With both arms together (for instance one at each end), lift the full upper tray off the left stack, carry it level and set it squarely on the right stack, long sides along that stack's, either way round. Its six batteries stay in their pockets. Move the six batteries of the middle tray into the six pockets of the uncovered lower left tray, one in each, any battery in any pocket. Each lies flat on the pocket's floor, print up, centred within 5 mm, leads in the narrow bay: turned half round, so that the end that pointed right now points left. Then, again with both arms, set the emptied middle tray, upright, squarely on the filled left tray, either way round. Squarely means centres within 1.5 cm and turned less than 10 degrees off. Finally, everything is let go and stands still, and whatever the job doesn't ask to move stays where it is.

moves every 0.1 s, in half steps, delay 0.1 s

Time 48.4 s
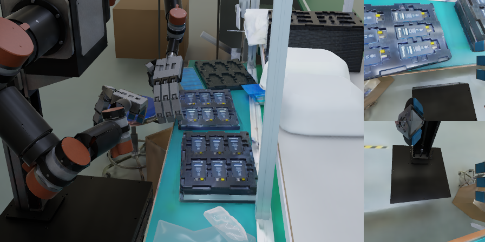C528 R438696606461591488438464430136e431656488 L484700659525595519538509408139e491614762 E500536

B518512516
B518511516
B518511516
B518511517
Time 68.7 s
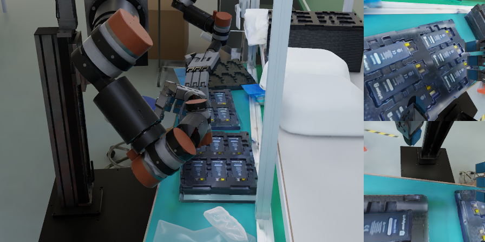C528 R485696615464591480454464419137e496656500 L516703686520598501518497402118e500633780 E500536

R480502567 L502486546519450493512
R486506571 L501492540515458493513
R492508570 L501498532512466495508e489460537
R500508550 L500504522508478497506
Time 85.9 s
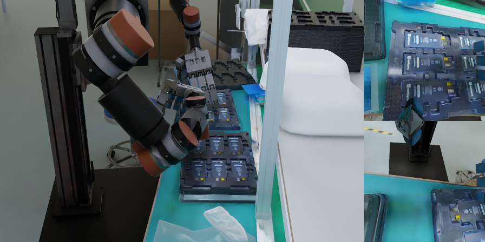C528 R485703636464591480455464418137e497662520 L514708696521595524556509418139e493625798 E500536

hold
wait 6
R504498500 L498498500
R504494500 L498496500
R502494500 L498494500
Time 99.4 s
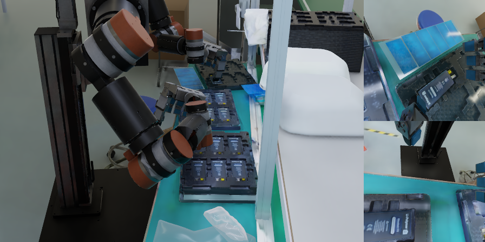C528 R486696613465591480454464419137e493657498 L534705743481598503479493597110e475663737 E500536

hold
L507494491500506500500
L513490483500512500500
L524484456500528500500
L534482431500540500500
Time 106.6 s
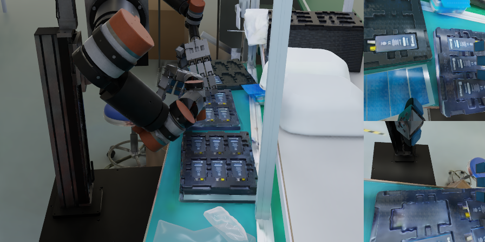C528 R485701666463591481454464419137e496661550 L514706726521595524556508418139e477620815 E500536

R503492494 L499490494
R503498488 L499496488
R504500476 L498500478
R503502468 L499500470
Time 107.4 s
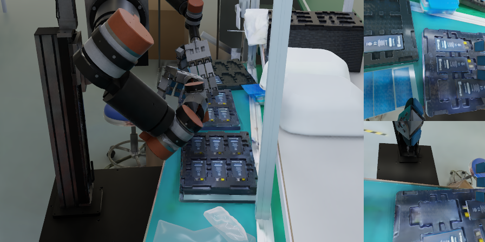C528 R485699656464591481454465419137e501660539 L514704715520595524556509418140e482619811 E500536

R503502460 L498500458
R503502464 L497500464
R502502474 L498500474
R502502482 L497500484
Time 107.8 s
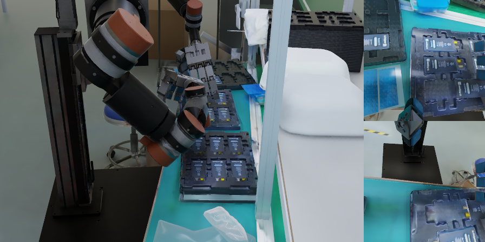C528 R485699648464591481454465419137e502660531 L514704707520595524556509418140e487620806 E500536

R503506492 L497506492
R502510498 L498510498
R502508500 L498508500
R502506500 L498508500
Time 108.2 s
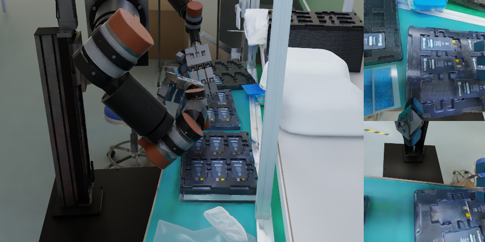C528 R485701646464591481454465419137e501661529 L515706706521595524556509418140e488621805 E500536

R492502499 L506504501
R484500501 L514500499
R489492493 L514494499
R495486486 L506490501
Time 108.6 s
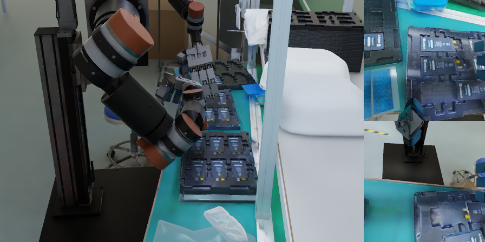C528 R484701646464591481453465419137e500661528 L516706706520595524556509417140e489622804 E500536

R501484460 L504486502
R503482438 L504482504
R510488413 L504480502498504500500
R511492395 L504482498498506500500
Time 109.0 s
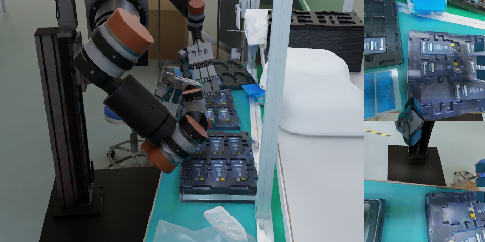C528 R484697636464591481454465419137e502658518 L517703706520595523555509417140e489620804 E500536

R511496399 L504492480494516501494
R512500411 L501500464490528503494e511548467
R507500438 L499510440485540507488e524570432
R505500460 L499516422481548506491
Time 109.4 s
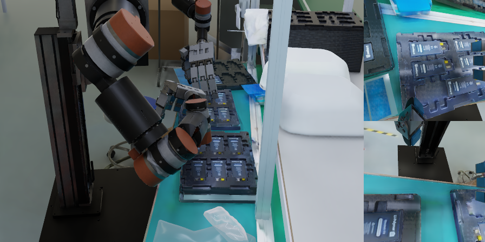C528 R486696616464591481454465419137e496657501 L517702701522597514540504408130e492625798 E500536

R502500480 L499514422481544506491
R501500494 L496512427485540507494
L497508448490530505495
L499504462492518503500
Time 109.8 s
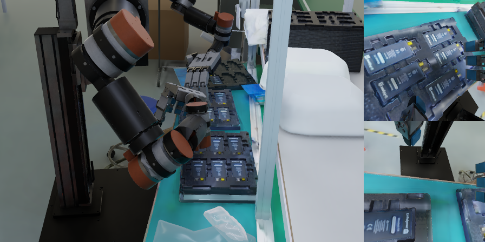C528 R486696612464591481453465419137e493657497 L516705686519598496508494401113e500636775 E500536

L500502482496508502500
L499500494
hold
hold
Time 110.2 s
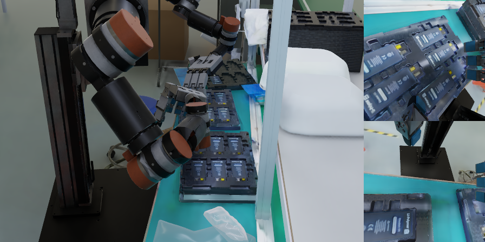C528 R486696612464591481453465419137e492657497 L516705682518598492502492400113e502637765 E500536

hold
L500506502
L500514502500498500500
L500516502
L500516504502498500500
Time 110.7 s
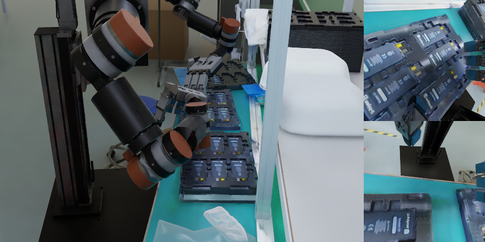C528 R486696612464591481453465419137e492657497 L516707683518598492503492400113e502638765 E500536

L500516502
L500516500
L500510498500498500485
L500504500500498500485
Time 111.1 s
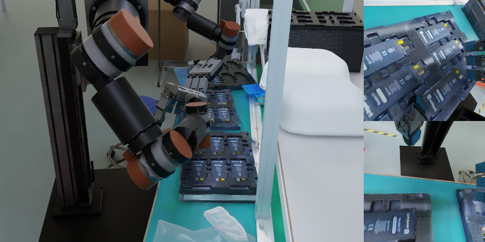C528 R486696612464591481453465419137e492657497 L517710683518598493504493400104e501639763 E500536

L500504502500500500488
L500502500500500500485
hold
hold
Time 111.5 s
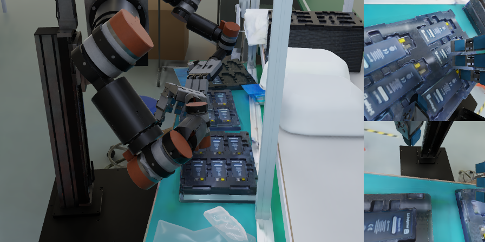C528 R486696612464591481453465419137e492657497 L516711683518598494505493400080e501639764 E500536

L500494500
L500488500
L500476500
L500468500
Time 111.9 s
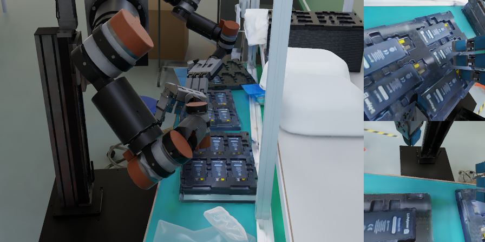C528 R486696612464591481453465419137e493657497 L516709683518598494505493400081e501638765 E500536

L502482502
L502496502
hold
hold
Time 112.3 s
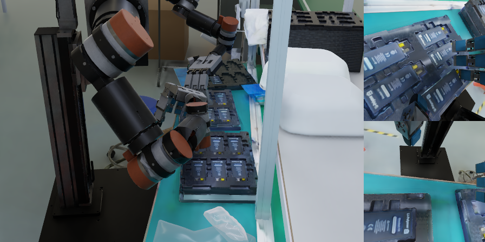C528 R486696612464591481453465419137e492657497 L516706683518598493505493400081e501637768 E500536

L502496494500494500500
L505492486498486500500
L508490473498472500500
L513490463498460502500
L518490457496446502500
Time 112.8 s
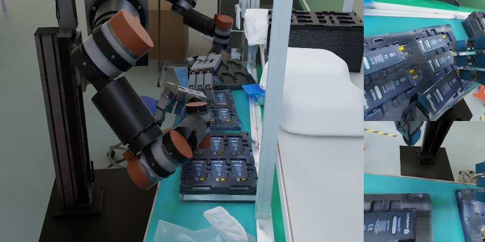C528 R486696612464591481453465419137e492657497 L519704678519598495522491403081e499638775 E500536

L524490454496436502500
L523492464496434502500
L524492472496434500500
L521490488498434500500
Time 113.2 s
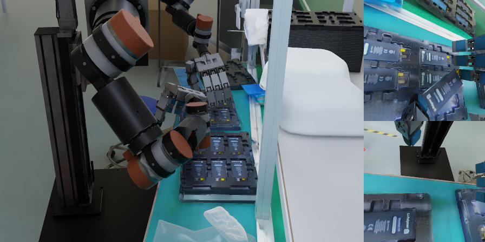C528 R486696612464591481453465419137e492657497 L525701669520598502565489425081e491643784 E500536

L518490500498434500500
L515492517496434500500
L513492531496432502500
L516496549498432502500
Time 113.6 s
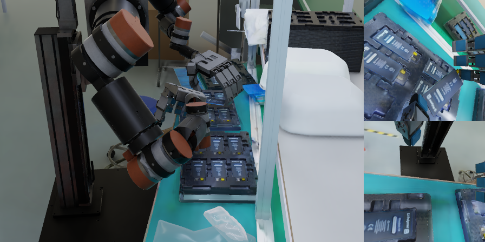C528 R486696612464591481453465419137e492657497 L531699671518598510593486467081e481654782 E500536

L517496562498434502500
L521500580498434502500e483522464
L526498593498434500500
L523500610500432500500
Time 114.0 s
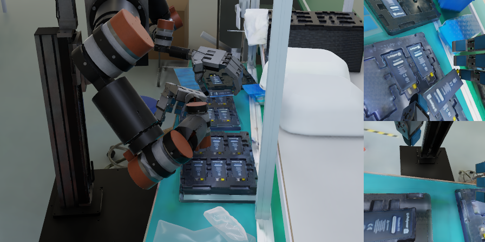C528 R486696612464591481453465419137e493657497 L536699688510598517597487518081e470664775 E500536

L518506624500432502500
L511508635498434502500
L506512643500436502500e496502500
L503514649500436502500e503498506
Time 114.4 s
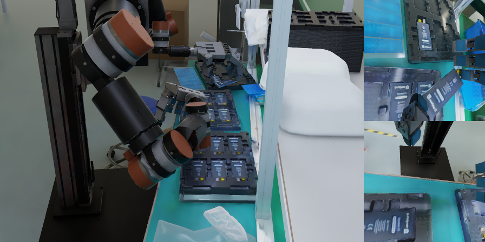C528 R486696612464591481453465419137e493657497 L540700716500598519576488564081e465668770 E500536

L501514653500436502500
L491518652500436502500
L485520649498436502500
L474520638498434504500e521488514
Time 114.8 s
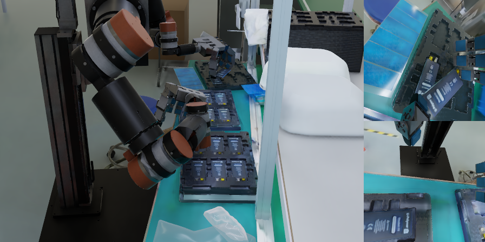C528 R486696612464591481453465419137e493657497 L539703749489598515536489593081e465668771 E500536

L465520629498432504500e527486512
L465514603498442502500
L463514581498450502500
L471510552498464502500
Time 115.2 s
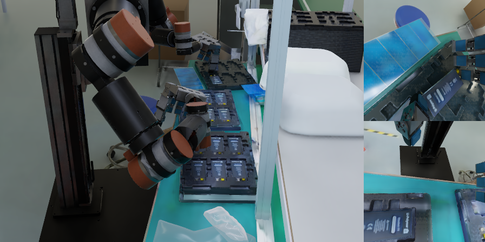C528 R486696612464591481453465419137e493657497 L531707774482598506491492599081e468666773 E500536

L481506529498478500500
L491502513500490500500
L498500504
hold
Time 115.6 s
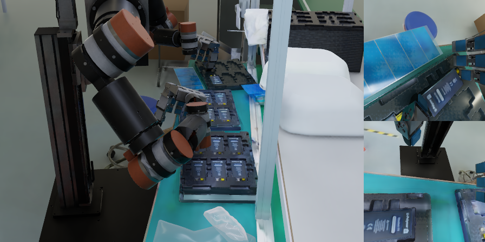C528 R486696612464591481453465419137e493657497 L528708780481598503477492597081e469666772 E500536

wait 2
L500504498
L500506498500502500500
L500506500
L500506500
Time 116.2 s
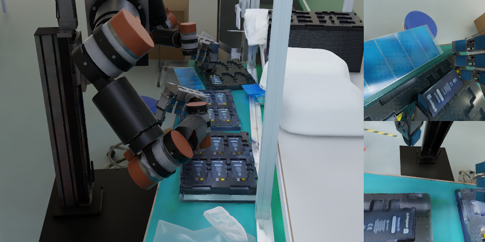C528 R486696612464591481453465419137e493657497 L528709780481598503477492597081e469667772 E500536

L498506500
hold
L500502500500500500520
L500500500500500500519e492506495
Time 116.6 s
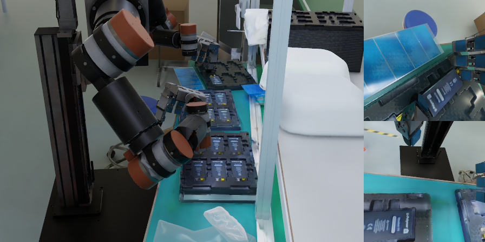C528 R486696612464591481453465419137e493657497 L528710780481598503477492597084e468667772 E500536

L498500500500500500507e492506495
hold
hold
hold
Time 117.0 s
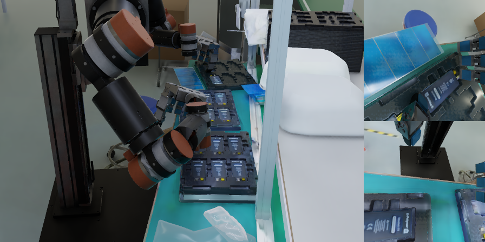C528 R486696612464591481453465419137e493657497 L528710780482598503477493597093e467667771 E500536

L500500500500500502514
L500500500500500502514
L500490500500500500512
L498482500500500500508
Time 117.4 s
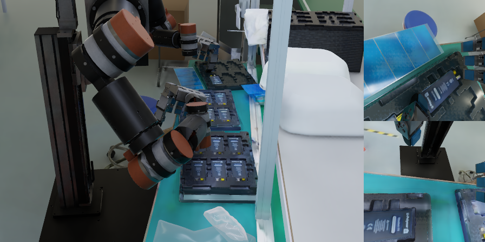C528 R486696612464591481453465419137e493657497 L528709780481598503477492597105e468667771 E500536

L500478500
L502478502
L502486502
L500496500
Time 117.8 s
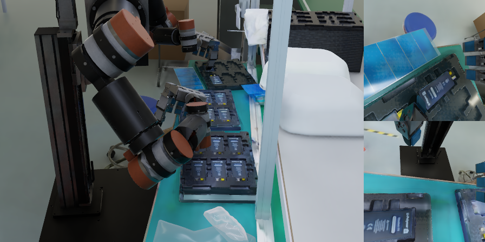C528 R486696612464591481453465419137e493657497 L528705780481598503477492597110e469667772 E500536

Le492504495
hold
hold
hold
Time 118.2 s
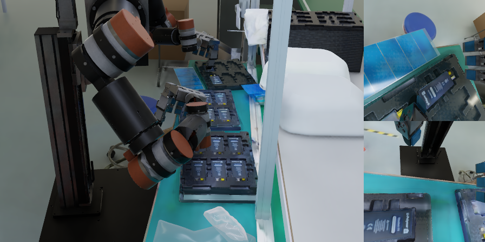C528 R486696612464591481453465419137e493657497 L528705780481598503477492597110e468667772 E500536

hold
hold
L507494491500506500500
L514488479500512500500
L526482450500524500500
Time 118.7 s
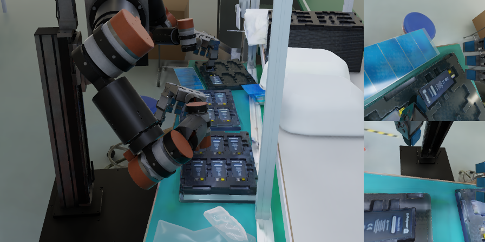C528 R486696612464591481453465419137e493657497 L529704778481598504480492598110e468667771 E500536

L535480425500534500500
L544482391500544500500
L548484368500552500500
L541486357500552500500
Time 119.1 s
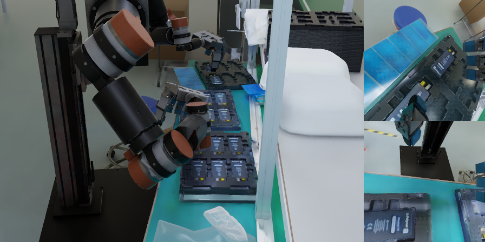C528 R486696613464591481454465419137e493657497 L537701760482598510509492599110e471666767 E500536

L533488352500550500500e534486461
L523488347498552500500e537482463
L519486347500554500500
L509490350500556502500
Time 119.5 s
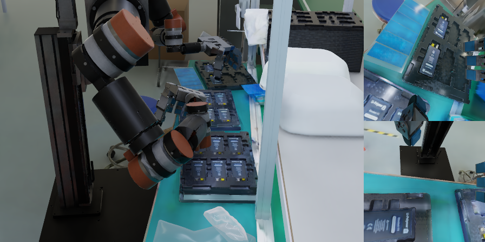C528 R486696613464591481453465419137e493657497 L543698727487598515547492588111e476664759 E500536

L501492354500558502500
L495492371500562502500
L492494387500564502500e546466526
L487496417502564504505e556454553
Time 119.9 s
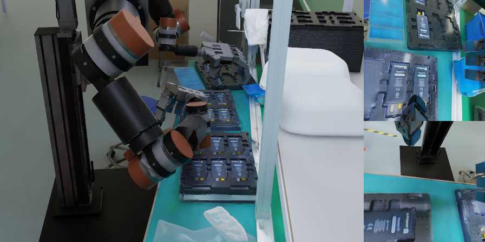C528 R486696613464591481453465419137e493657497 L543697697493598520581494558111e480661758 E500536

L483496438504566502505
L479500466502566504509
L475504486504566504508e550414601
Re494508505 L481504508506566504511e548394598
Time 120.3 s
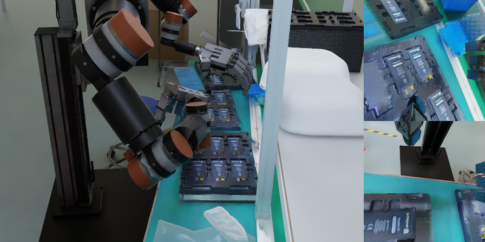C528 R486696612464591481453465419137e493657497 L538697684500598522599497510118e490649773 E500536

Re494508505 L488504521508566505508
R505498514498498498500 L495506532508564503511
R510498527 L499506536508566503508
R524500552498500496500 L503508540510564503509
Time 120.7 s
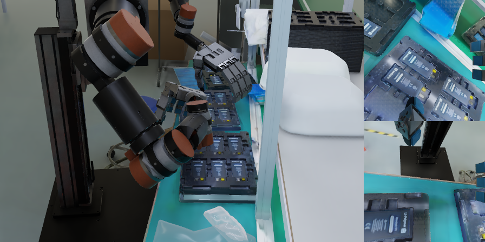C528 R487696614465591480454464419137e495656500 L534699687509597524591502459131e497628790 E500536

R530500573496500496500 L503508540510562501506
R534502577497498494500 L499510532508554501505
R538504575499498494500 L498512524508544501500
R528504554 L497512514504528500500
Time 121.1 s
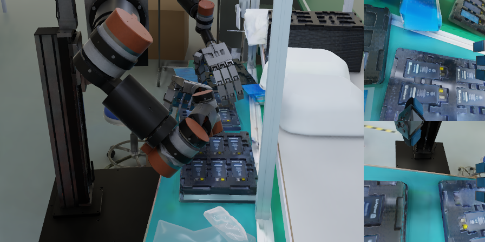C528 R494697629468592478452464420137e504655512 L533701695518595524565507424138e499619794 E500536

R517504534 L497510508502516500500
R509504517 L498506502502508500500
R501500506
Le494510503
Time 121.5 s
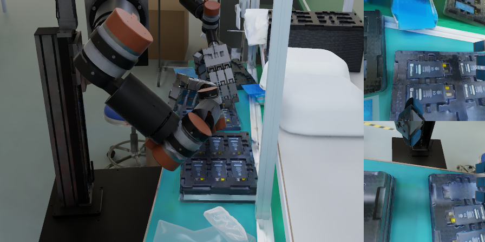C528 R497698635469592478453464419137e505656520 L533703696520595524557509418139e499619792 E500536

Le494510505
hold
hold
hold
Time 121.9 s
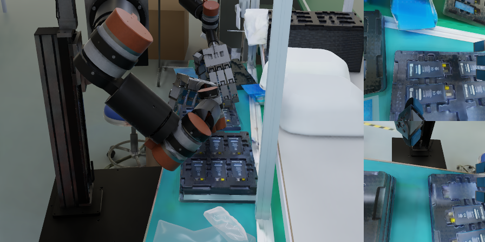C528 R497698635469592478453464419137e505656520 L533703696520595524556509418139e499620792 E500536

hold
hold
hold
hold
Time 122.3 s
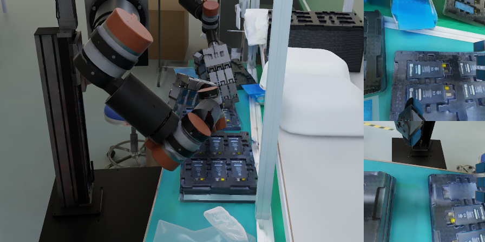C528 R497698635468592478453464419137e505656521 L533703696521595524556509418139e499620792 E500536

R504504498 L498506498
R508510499498498500500 L496512496
R510512501 L495514494
R510510501498498500500 L495514492
